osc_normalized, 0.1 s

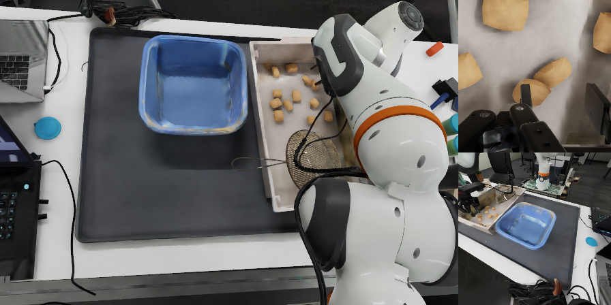R 735 -210 63, 12 13 -98, 96 25 15, 45. Camera 299 200 855, 23 -16 -96, -3 -99 16

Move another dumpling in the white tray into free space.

[-0.007, -0.011, 0.000, 0.020, 0.006, -0.059, -0.02]
